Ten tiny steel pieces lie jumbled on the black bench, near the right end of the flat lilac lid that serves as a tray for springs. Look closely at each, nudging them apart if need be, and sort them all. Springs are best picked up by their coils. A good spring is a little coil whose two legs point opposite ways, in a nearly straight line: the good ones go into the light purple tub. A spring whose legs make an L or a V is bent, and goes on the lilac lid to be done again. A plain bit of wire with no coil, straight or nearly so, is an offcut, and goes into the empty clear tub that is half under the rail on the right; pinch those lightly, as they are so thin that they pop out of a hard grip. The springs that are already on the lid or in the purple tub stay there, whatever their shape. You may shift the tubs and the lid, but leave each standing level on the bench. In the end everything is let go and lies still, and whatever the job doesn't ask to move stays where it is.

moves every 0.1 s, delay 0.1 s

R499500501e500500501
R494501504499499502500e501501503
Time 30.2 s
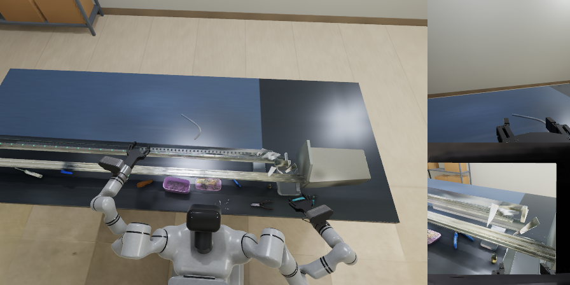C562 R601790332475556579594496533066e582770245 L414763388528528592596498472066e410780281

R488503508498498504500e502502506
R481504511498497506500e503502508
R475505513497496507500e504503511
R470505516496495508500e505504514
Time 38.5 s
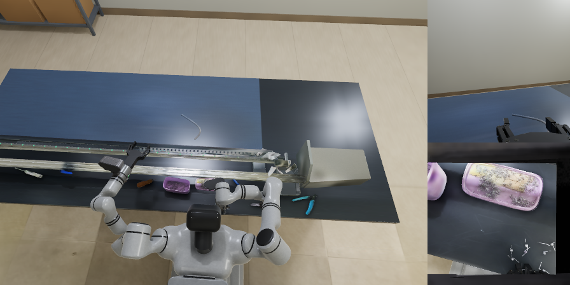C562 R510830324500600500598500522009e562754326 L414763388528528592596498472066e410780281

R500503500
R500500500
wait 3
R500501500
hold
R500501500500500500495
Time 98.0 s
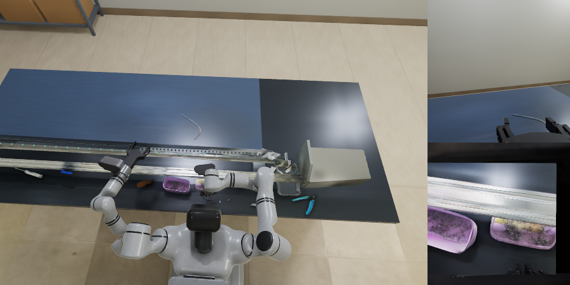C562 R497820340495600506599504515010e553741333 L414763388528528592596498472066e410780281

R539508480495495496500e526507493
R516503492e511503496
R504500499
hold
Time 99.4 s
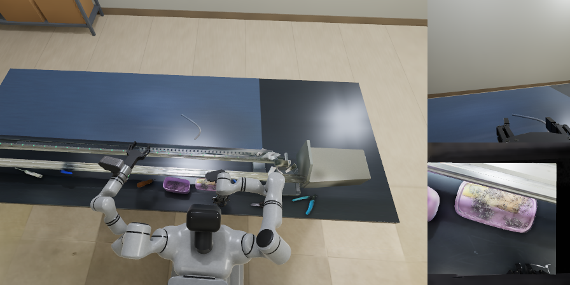C562 R511830334500600500598500521010e563747329 L414763388528528592596498472066e410780281

R499502499500500500495
R499502499500500500495
R498501500500500500495
R499501500
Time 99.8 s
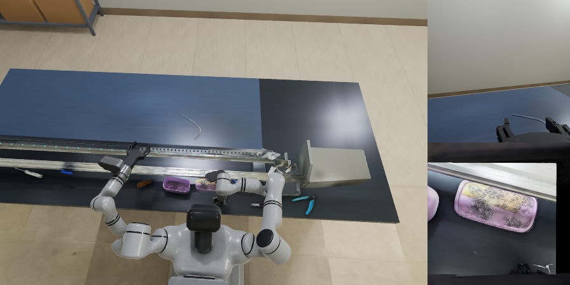C562 R511830334500600500598500521003e563747329 L414763388528528592596498472066e410780281

hold
hold
R499496500
R499492500500499500507
R500480500
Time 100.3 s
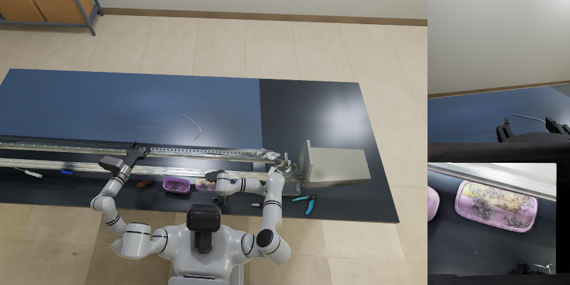C562 R511829334500600500598500521002e563747329 L414763388528528592596498472066e410780281

R502471501
R502481502
R502494502
R502499501
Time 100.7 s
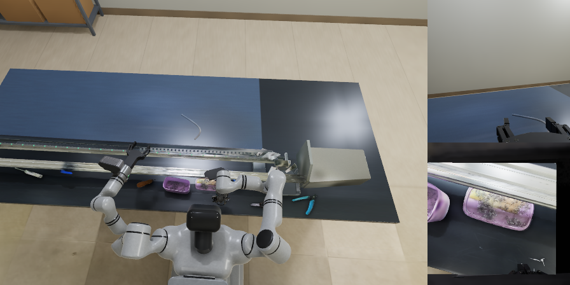C562 R510822334500600500598501522002e563743331 L414763388528528592596498472066e410780281

R502499501
R502499501
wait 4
R495499504501501501500e496500501
R482496513503502502500e487498503
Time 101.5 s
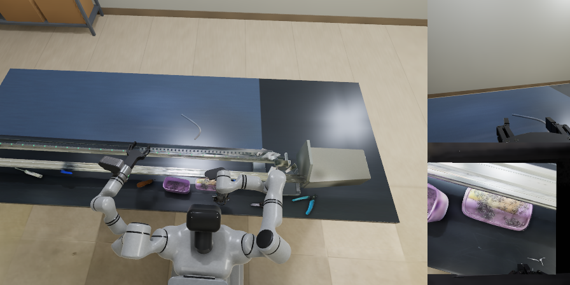C562 R511822334500600500598500522002e562743331 L414763388528528592596498472066e410780281

R464491523506503504500e474497506
R448487530508504506500e463495506
R439485531508504506500e454494504
R433483528508504506500e448493501
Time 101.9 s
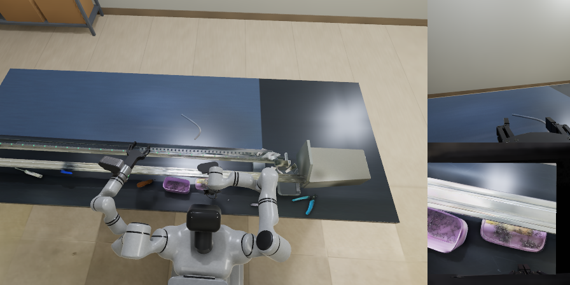C562 R496818345495599509599504515002e552741332 L414763388528528592596498472066e410780281

R432484521508504505500e445492496
R437487513507504504500e446492492
R444491505506504503500e449494487
R453496500505503501500e455495485
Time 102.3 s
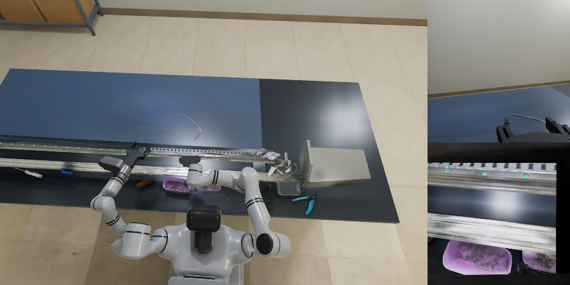C562 R471811354490597520599509508002e532738331 L414763388528528592596498472066e410780281

R464500496504502500500e462496484
R475501495503501499500e472498486
R486502496502501499500e483500491
R493502497e493500496
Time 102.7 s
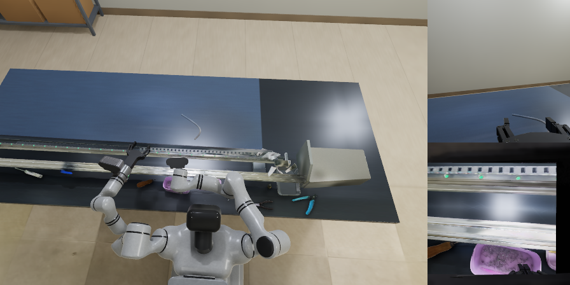C562 R459810354491596526600508504002e518736326 L414763388528528592596498472066e410780281

R497501498
hold
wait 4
R496513502
R493524505
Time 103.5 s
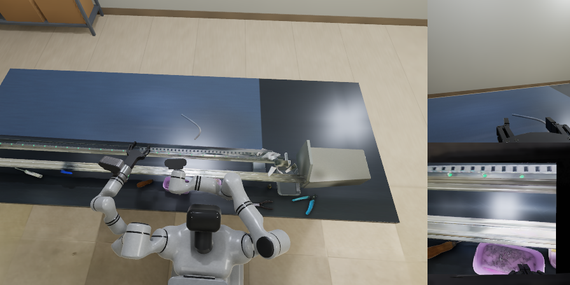C562 R457812354491596526600508504002e516736324 L414763388528528592596498472066e410780281

R493529506
R493529506
R496521504e493499496
R498512502e496495499
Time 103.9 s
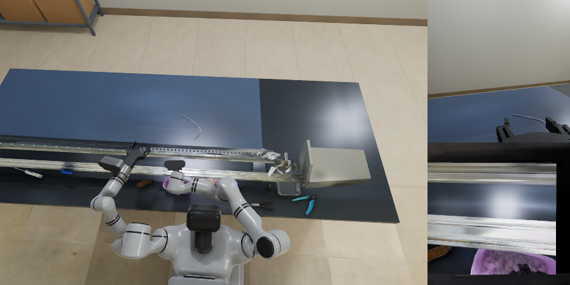C562 R455823356491596526600508504002e513739321 L414763388528528592596498472066e410780281

R498503503
R500501504
R500500502500500500514
R500500500500500500507
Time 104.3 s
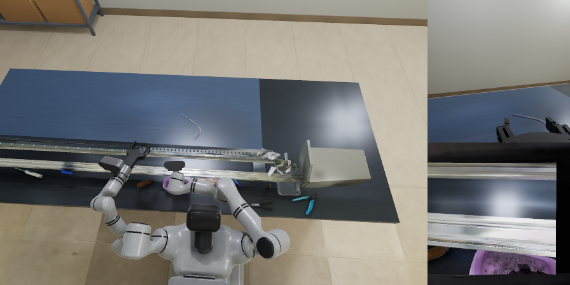C562 R454825357491596526600508504004e513738321 L414763388528528592596498472066e410780281

R503486496
R507472493e512478515
R511465497e514472516
R510463498
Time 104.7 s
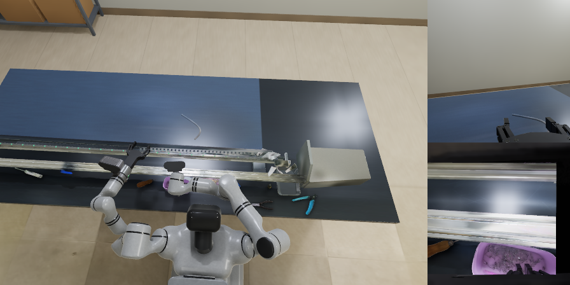C562 R455818354491596526600508505009e515734324 L414763388528528592596498472066e410780281

R506478500
R503492502
R502499502
R501499502
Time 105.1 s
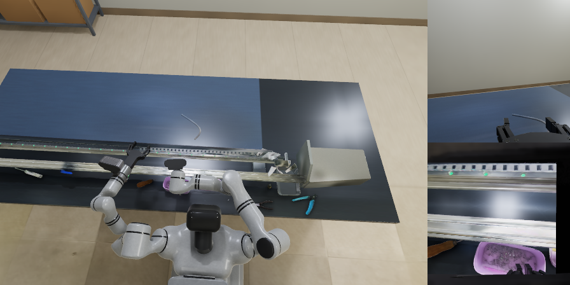C562 R457811353491596526600508505009e517729327 L414763388528528592596498472066e410780281

R501499502
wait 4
R501500500500499500500e501501501
R504501499499497499500e504502502
R509503498499494498500e507504504
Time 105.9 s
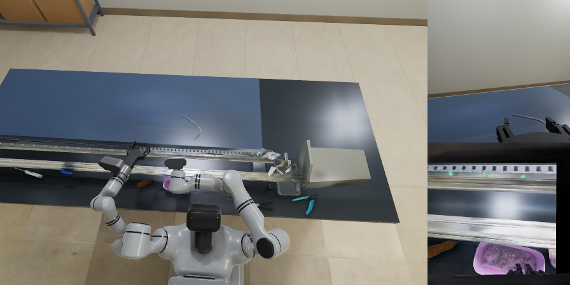C562 R458811353491596526600508506009e518729327 L414763388528528592596498472066e410780281

R514504496498491497500e511506505
R518505496497488496500e514508506
R522505496497486495500e517509507
R525506495496484495500e520510507
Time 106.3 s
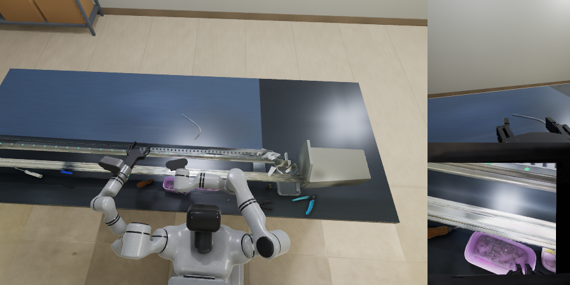C562 R463812352492597522598503522009e523732329 L414763388528528592596498472066e410780281

R528506494496482496500e523512507
R531506494496481496500e526514506
R533506494496479496500e527515505
R534505494496479496500e528516503
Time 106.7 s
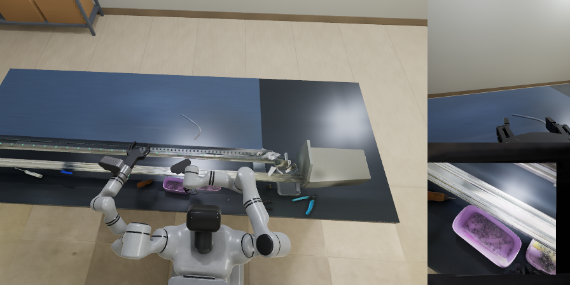C562 R475814349493599514587499550009e532737331 L414763388528528592596498472066e410780281

R536505493496479496500e529516501
R537506492497478497500e530517499
R538506492497478497500e531517497
R539505493497479497500e530517495
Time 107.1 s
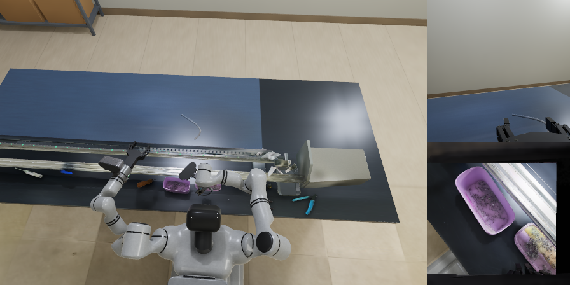C562 R489816345495600507564497576009e543743332 L414763388528528592596498472066e410780281

R538505492497479498500e530517494
R538505491498480498500e529516492
R536505491499482498500e527515491
R534505492499483498500e525513490
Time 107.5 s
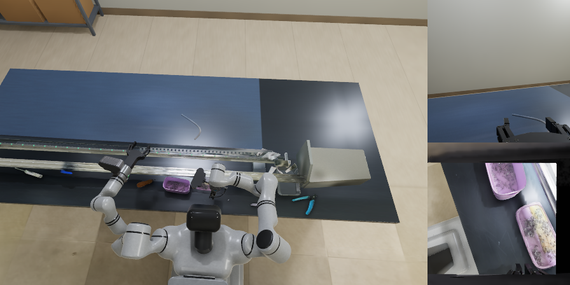C562 R504818342497600503536498593009e555749329 L414763388528528592596498472066e410780281

R532504492498484498500e522512490
R529504492499486498500e520510490
R524504492499489499500e517509490
R520503493499491499500e514507492
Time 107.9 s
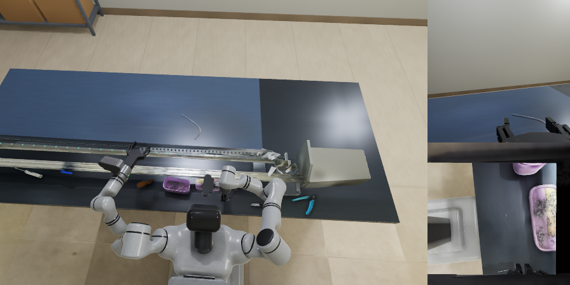C562 R516819338499600501513499599009e563754326 L414763388528528592596498472066e410780281

R514502496500494499500e509505494
R508501498500497499500e505503496
R504500499e502502498
hold
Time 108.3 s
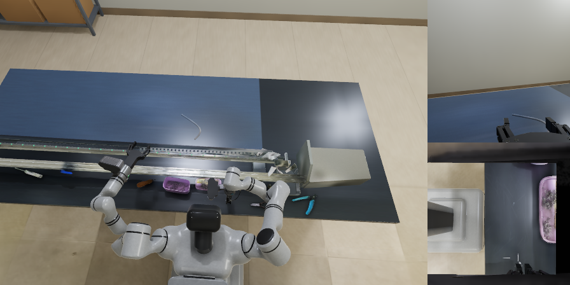C562 R520820337500600500505500600009e566755324 L414763388528528592596498472066e410780281

hold
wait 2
R497508500
R493516501
R490519500
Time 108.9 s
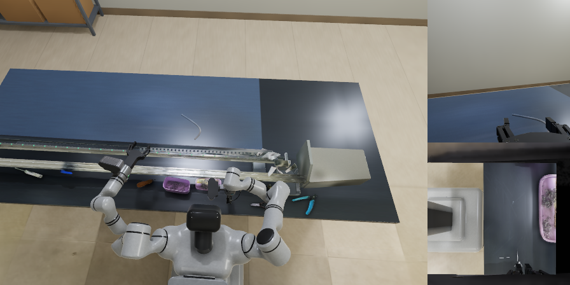C562 R520822337501600501505499600009e566756323 L414763388528528592596498472066e410780281

R490519500e499502499
R494515499e501500499
R498509500
R500508501
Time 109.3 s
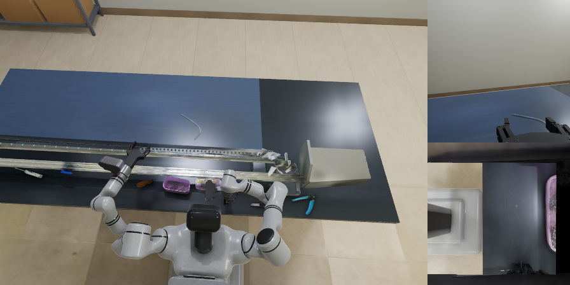C562 R518828337500600500505500600009e565758322 L414763388528528592596498472066e410780281

R500508500
R498505499
R498503499
R498503499500501501495
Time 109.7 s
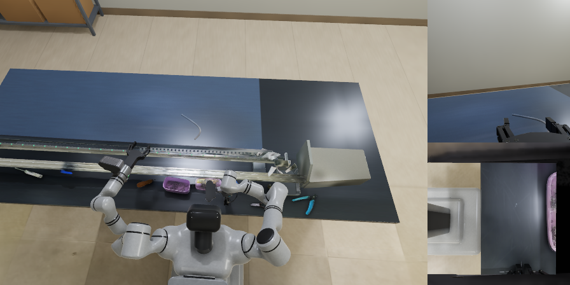C562 R518830337501600500505500600008e566758322 L414763388528528592596498472066e410780281

R498504499500501501495
R499503500
R499502500
R499502500
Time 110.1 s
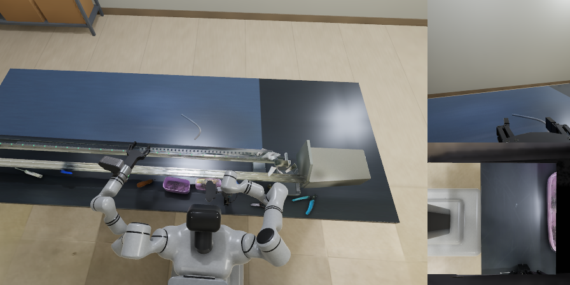C562 R518830337500600500506500600001e566759322 L414763388528528592596498472066e410780281

R499502500
R499497500
R499493500
R502483498503500505500
R506477497506499509500
R511476496506500511500
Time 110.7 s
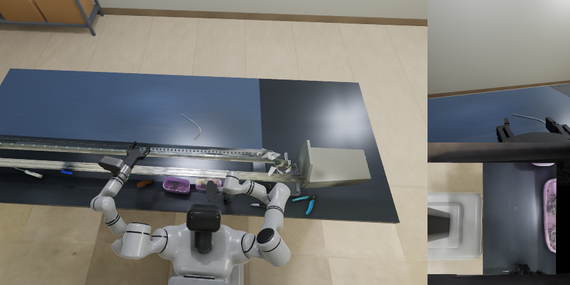C562 R517825337494600503505497600001e570758320 L414763388528528592596498472066e410780281

R511477496506501511500
R511477495507501511500
R510476495507501511500
R507487497503501506500
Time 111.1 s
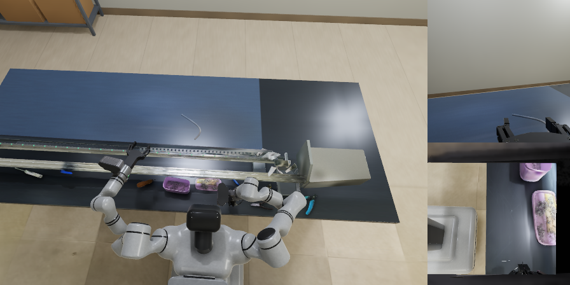C562 R521815335478597513506488599001e583758313 L414763388528528592596498472066e410780281

R504498498
R500500499
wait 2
R505501502499503500500e504498498
R520504506497513499500e513493494
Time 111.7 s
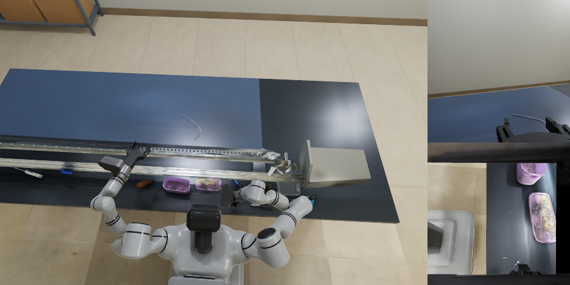C562 R522813335475596515508487599001e588757309 L414763388528528592596498472066e410780281

R543508510494526497500e524485487
R564509512492536495500e533476480
R580507512492544494500e537468474
R592503509493550494500e538461469
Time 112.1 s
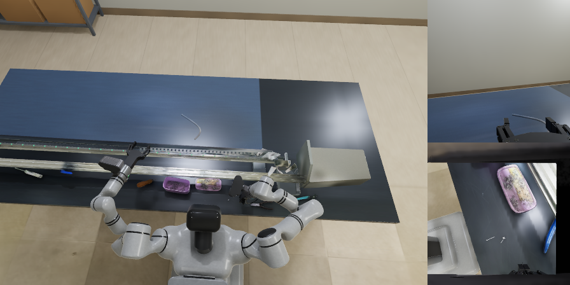C562 R541816339485598514547495588001e597750303 L414763388528528592596498472066e410780281

R598498505495552493500e534456465
R599491500497551492500e527454466
R591486497500547493500e520455468
R579483495502540493500e514459472
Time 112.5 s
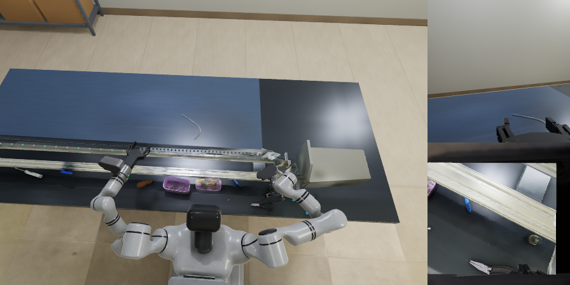C562 R579815341503599512594493533001e609734291 L414763388528528592596498472066e410780281

R561484494502531494500e508467479
R537488496502518496500e503479488
R515495498501506499500e501491494
R503499499
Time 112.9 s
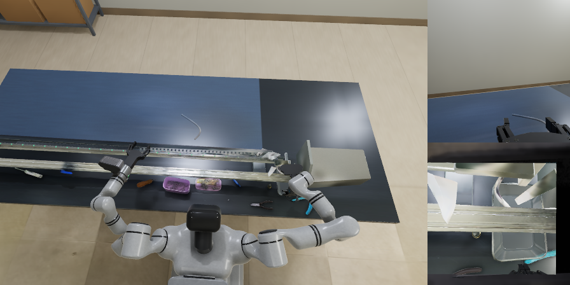C562 R600809339514598512599486496001e613723284 L414763388528528592596498472066e410780281

hold
hold
hold
R505504509506500502500
R510508517513498503500
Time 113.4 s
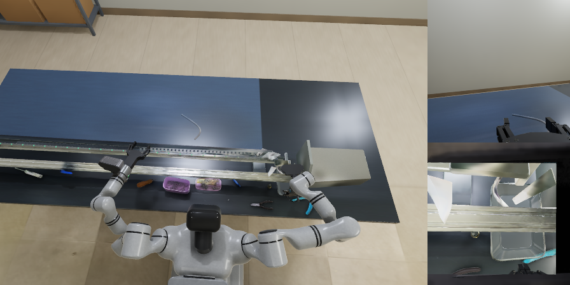C562 R600809340513598514599487496002e613723282 L414763388528528592596498472066e410780281

R512513517515498504500
R509516515514498505500
R506519514514499505500
R504521513514499505500
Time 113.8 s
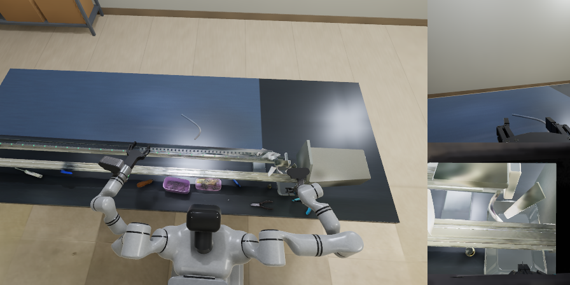C562 R604814348507594534600493498001e613727270 L414763388528528592596498472066e410780281

R501524511510499504500
R500526511507500503500
R497519509504500502500
R498512505
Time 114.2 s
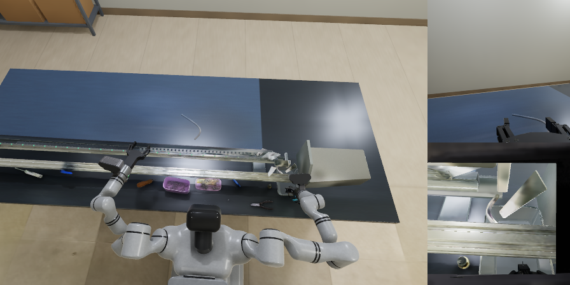C562 R605822353503588547600497499001e611736263 L414763388528528592596498472066e410780281

R498506504
R498504503
R498501502500500500509
R499500501500500500509
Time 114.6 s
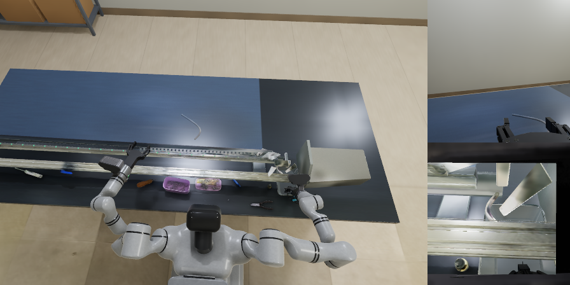C562 R605825354503588547600498499002e611738263 L414763388528528592596498472066e410780281

R498485492497500499506
R497470483494500497500
R499467478490500494500
R498474474487501493500
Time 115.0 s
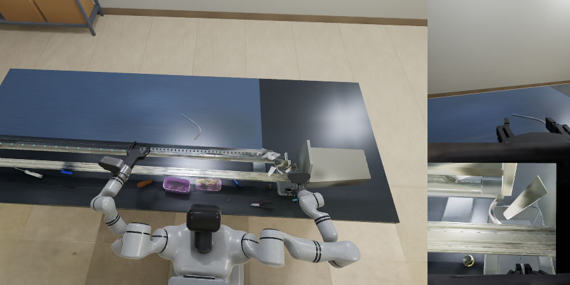C562 R604818350505591542600496498009e612732264 L414763388528528592596498472066e410780281

R496481482490500494500
R497489489494499496500
R497495491495500497500
R497496492496501498500
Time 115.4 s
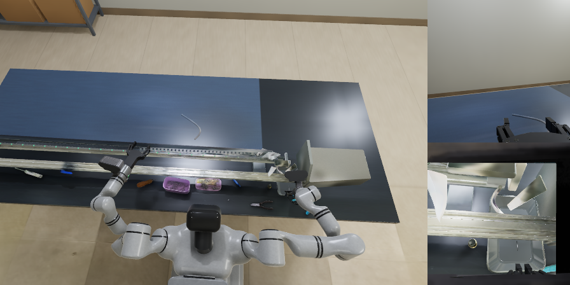C562 R602811342511595530599489498009e614724269 L414763388528528592596498472066e410780281

R497496495497500498500
R499497495498500498500
R498497495498500499500
R499497495498500499500
